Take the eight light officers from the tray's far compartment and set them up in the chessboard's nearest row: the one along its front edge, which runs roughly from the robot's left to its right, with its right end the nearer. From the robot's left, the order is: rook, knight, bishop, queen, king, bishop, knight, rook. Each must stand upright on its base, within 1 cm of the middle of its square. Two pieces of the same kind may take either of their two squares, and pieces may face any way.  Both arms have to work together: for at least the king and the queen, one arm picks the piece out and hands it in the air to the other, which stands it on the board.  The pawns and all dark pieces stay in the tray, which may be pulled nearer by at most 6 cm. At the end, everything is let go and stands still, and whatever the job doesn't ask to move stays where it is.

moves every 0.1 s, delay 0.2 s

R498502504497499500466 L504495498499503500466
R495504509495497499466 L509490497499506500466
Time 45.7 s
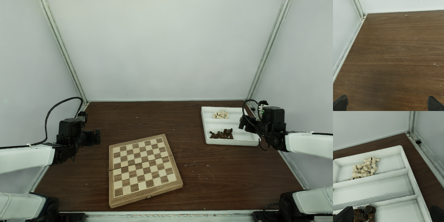C538 R602626391510548587597515481095 L406633380485549586599509513094

R490508520489493498478 L519482493497513500478
R485506532486490497500 L528473491498519499500
R481504540483487496500 L538470490497525499500
R478508540480485495500 L544473488496528499500
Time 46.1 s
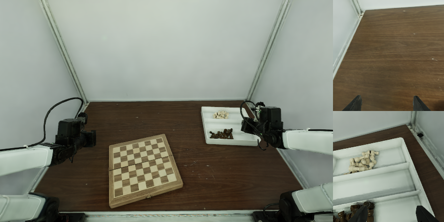C538 R601630393508556583597513482061 L407633377488552585599510508060

R478513537478484495500 L546481485494530500500
R478517535476483495500 L546485483493531500500
R478518532475483495500 L546484482493532500500
R477519530474483494500 L547481482494532500500
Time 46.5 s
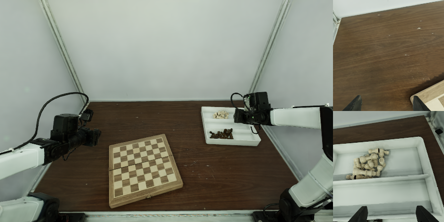C538 R596632407502569572599507491061 L418627374509555583598508484060

R478517525475484495500 L548479482495532499500
R479517520476484495500 L547479481495532499500
R484512506482488497500 L535484486497524499500
R489508497487491497500 L532488487497523499500
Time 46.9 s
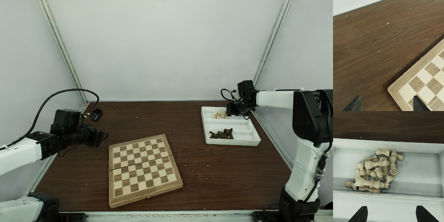C538 R590637421497583555600502503061 L429624370531561573590505458060

R493504491491493498500 L530491487497521499500
R493498497494494499500 L530489488497521499500
R493496502497495499500 L525487491499517498500
R494497502498496500500 L522488493500515498500
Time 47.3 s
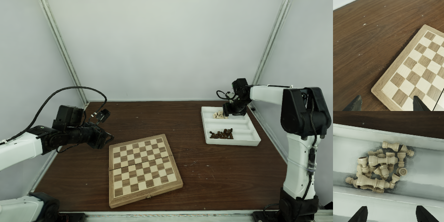C538 R588641422495590543600501509061 L437623366544565562581502441060

R494497501499497500500 L519490493500513498500
R494496501 L519490494500513498500
R495496503 L518489495501512498500
R495496503 L518489496501511498500
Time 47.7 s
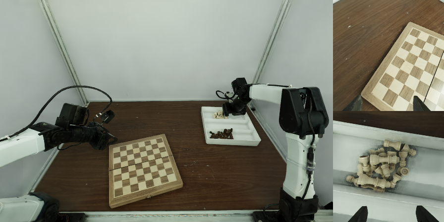C538 R588641422495591541599501511061 L442623364551567555573500432060

R496497502 L516489496501510498500
R498499500 L516489497501510498500
L515489497501509497500
L513489498502508497500
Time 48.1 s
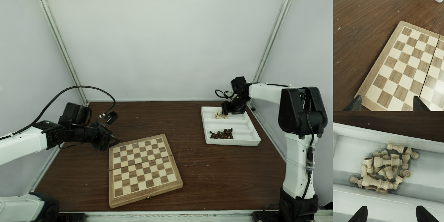C538 R586640423494591541599501513061 L445623362554567550568499427060

L511489499502506497500
L509488500502505498500
L508488501502505498500
L508488501502504498500
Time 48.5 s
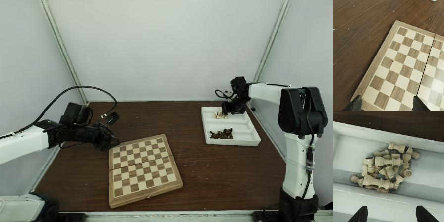C538 R586640423494591541599501513061 L446623362556568547566498425060

L508488501502504498500
L506489501502503498500
L504493500501503498500
L502498499
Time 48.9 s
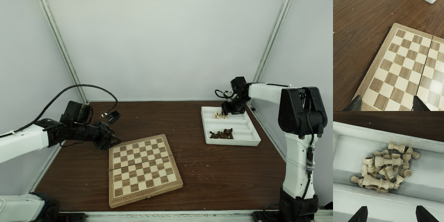C538 R586640423494591541599501513061 L447622362558567547564498423060

hold
hold
hold
hold
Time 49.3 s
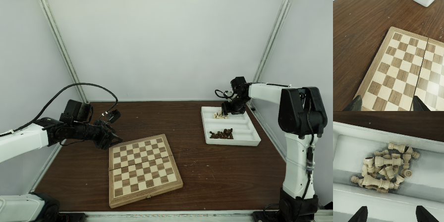C538 R586640423494591541599501513061 L448620362560565546562497422060

hold
R500501497498502500500
R500502494496504500500
R499503486490509499500
R498504479486514499500
R496506477484515499500
R498511474483516498500
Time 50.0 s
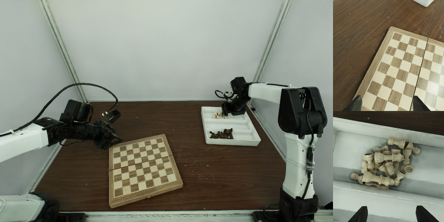C538 R586641421494593538599502510061 L448620362560565546562497422060

R502517477485513498500
R504521481489511498500
R505520485493507498500
R505519488496505498500
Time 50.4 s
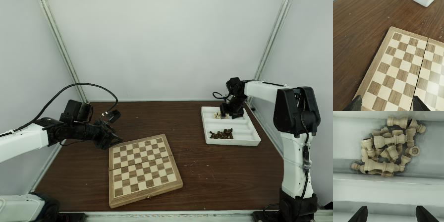C538 R584643416497597526600503499061 L448620362560565546562497422060

R505519487497503497500
R504514489499503497500
R504508491501502498500
R503503491502502498500
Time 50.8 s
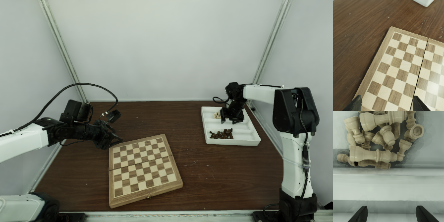C538 R585649411499598520600502495061 L448620362560565546562497422060

R503498492503502498500
R503492493504502499500
R503487493505502499500
R503487488504501499500
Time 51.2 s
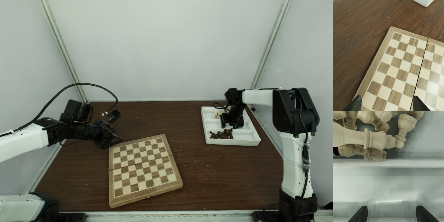C538 R586655408499599517600502495061 L448620362560565546562497422060

R504488484503501498500
R505490481
R505492479
R505494478
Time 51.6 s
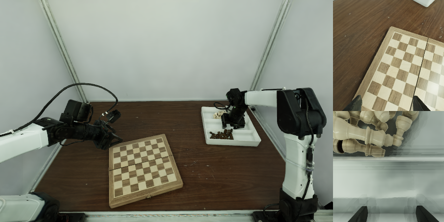C538 R586653406499598521600502494061 L448620362560565546562497422060

R504495481
R504496482
R504497482498501498500
R504497481498501498500
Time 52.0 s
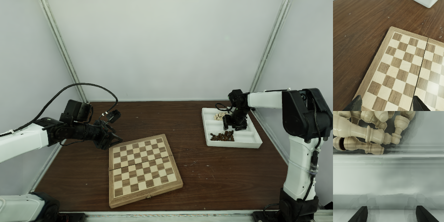C538 R587652403499597523600503494061 L448620362560565546562497422060

R504497481497501498500
R504498480497501498500
R504498480497501498500
R504498481497501498500
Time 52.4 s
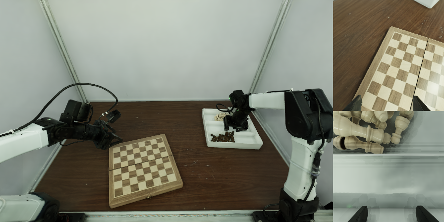C538 R587652401499597524600503494061 L448620362560565546562497422060

R504499482496501498500
R503499485496501498500
R503499485496501498500
R503499485496501498500
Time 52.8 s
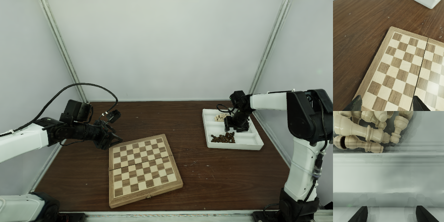C538 R587651399499597524600503494061 L448620362560565546562497422060

R503499485496501498500
R503500486496501498500
R502500490497501498500
R502500494
R502501496
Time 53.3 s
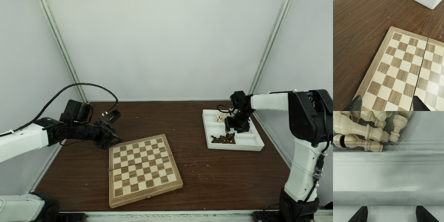C538 R587651397500597523600502494061 L448620362560565546562497422060

R501501498
R501501499
hold
hold
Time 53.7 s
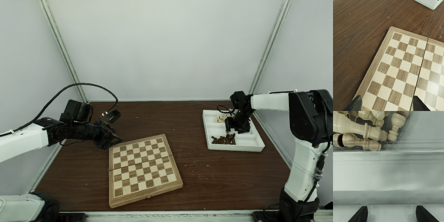C538 R588651396501598522600501493061 L448620362560565546562497422060

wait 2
R500499502
R499497503
R499489507
R498481510
R499471519
R500465527502499501500
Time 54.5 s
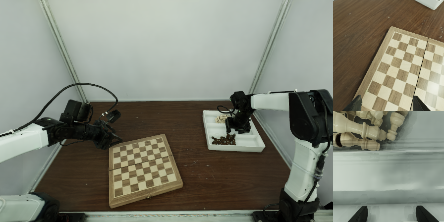C538 R588650395501598520600500493061 L448620362560565546562497422060

R503468541502497501470
R507477547500496501470
R509488546498495501481
R512497541497495502500
